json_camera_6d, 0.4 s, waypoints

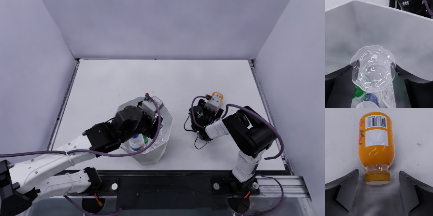R 257 10 949, 56 -54 63, 82 47 -33, 71. L -28 52 717, 61 -30 73, 73 58 -37, 56. Camera 854, 0 -51 -86
{"right": {"position": [0.257, 0.010, 0.949], "rotation": [0.121, -0.703, -0.701, 0.821, 0.468, -0.328], "gripper": 0.071}, "left": {"position": [-0.028, 0.052, 0.717], "rotation": [0.309, -0.759, -0.573, 0.730, 0.575, -0.368], "gripper": 0.056}}

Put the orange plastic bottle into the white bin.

{"right": {"position": [0.254, 0.006, 0.949], "rotation": [0.129, -0.697, -0.706, 0.824, 0.472, -0.315], "gripper": 0.071}, "left": {"position": [-0.027, 0.052, 0.718], "rotation": [0.302, -0.764, -0.570, 0.733, 0.568, -0.373], "gripper": 0.049}}
